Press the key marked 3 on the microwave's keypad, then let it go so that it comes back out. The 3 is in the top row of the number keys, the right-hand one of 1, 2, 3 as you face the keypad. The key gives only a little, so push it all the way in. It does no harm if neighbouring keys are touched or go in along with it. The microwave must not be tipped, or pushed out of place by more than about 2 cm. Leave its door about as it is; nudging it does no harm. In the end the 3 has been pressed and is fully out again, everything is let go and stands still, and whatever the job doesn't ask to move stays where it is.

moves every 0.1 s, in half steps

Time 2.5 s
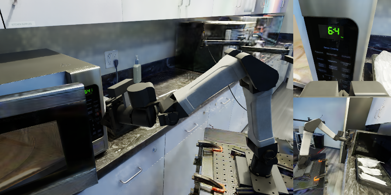C524 R460587392413516548548500588000

hold
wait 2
R494500499
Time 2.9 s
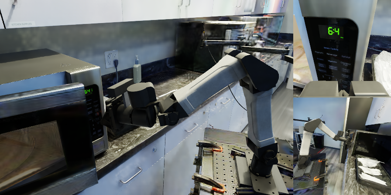C524 R460587392414515548548500588000

R490500499
R484500498
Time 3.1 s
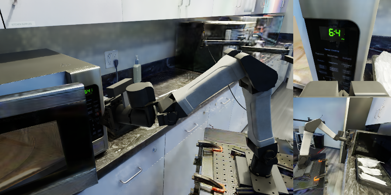C524 R459587392413515548548500587000

R489502498
R489502498
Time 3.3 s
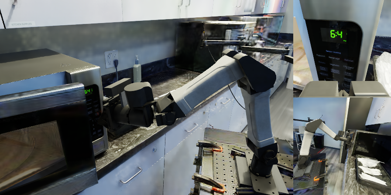C524 R458586392413515548548500587000

R487502499
R487502499
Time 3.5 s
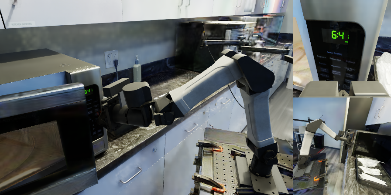C524 R457586392414515548548500587000

R487502499
R486504497
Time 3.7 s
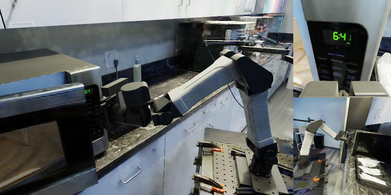C524 R455586392413515548548500587000

R489504498
R492504498
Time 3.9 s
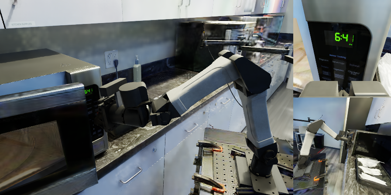C524 R454586392413515548548500587000

R492504498
R487504502
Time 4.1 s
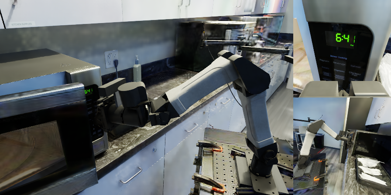C524 R454586392414515548549500587000

R487506506
R485506510
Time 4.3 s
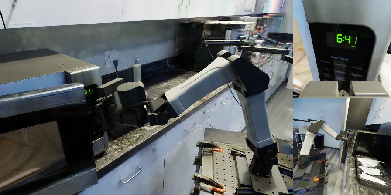C524 R453586392414515548549500587000

R483508511
R500500500500500500500
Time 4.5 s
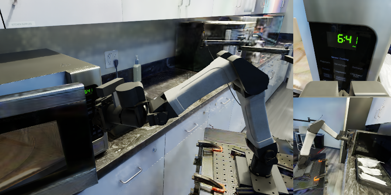C524 R453586392414515550550499587000

R500500500
hold
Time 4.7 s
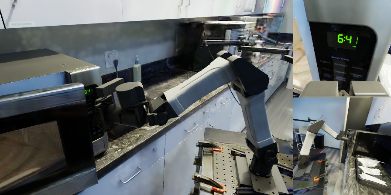C524 R453586392415515550550499587000

R499502503
R516498499
R532496493
R564492496500500500540
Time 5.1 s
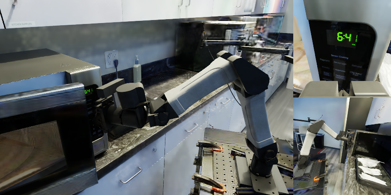C524 R455588392415516550550498587004

R594482497500500500540
R600462505499500506540
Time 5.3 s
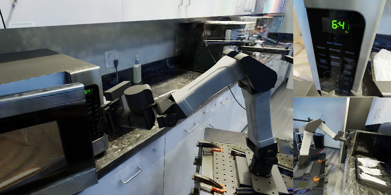C524 R462588391415518549549497587039

R595452513498502508540
R575462515498502508526
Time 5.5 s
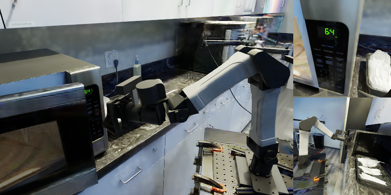C524 R468584392414516549549498587068

R559480516498502504514
R539494512
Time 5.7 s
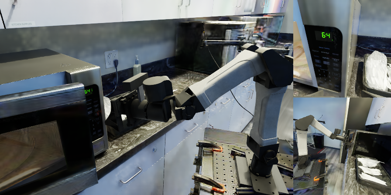C524 R471582392414515549549499587074

R528500510
R522500507
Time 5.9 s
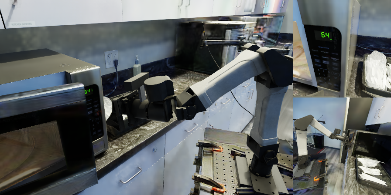C524 R471582392414515549549499587074

R522500507
R521498506
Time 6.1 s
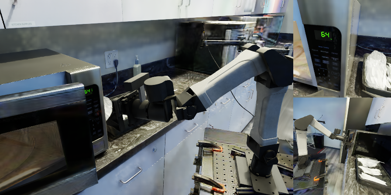C524 R472582392414515549549499587074

R521498506
R516496506
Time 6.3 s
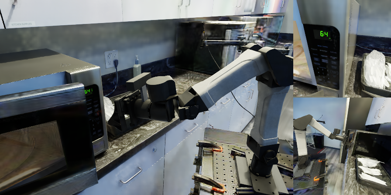C524 R473582393414515549549499587074

R509498506
R505502504
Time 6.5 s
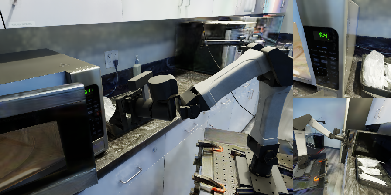C524 R474581393414515549549499587074

R502506503
R501504502
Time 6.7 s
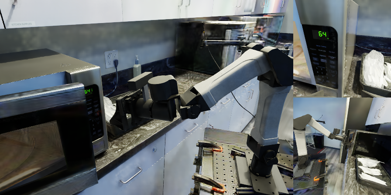C524 R474582393414515549550499587074

hold
hold
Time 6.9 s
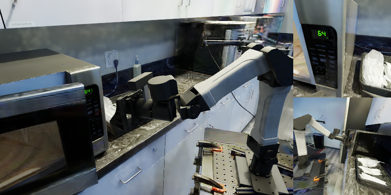C524 R474582393414515549550499587074

hold
hold
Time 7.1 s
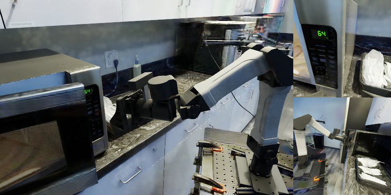C524 R474582393414515549550499587074

hold
hold
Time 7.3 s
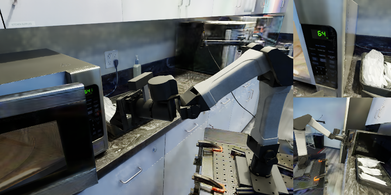C524 R474582393414515549550499587074

hold
hold
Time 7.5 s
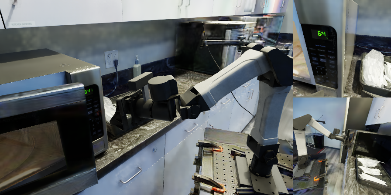C524 R474582393414515549550499587074

hold
hold
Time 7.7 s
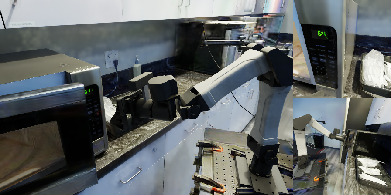C524 R474582393414515549550499587074

hold
hold
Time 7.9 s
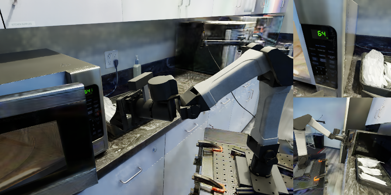C524 R474582393414515549550499587074

done
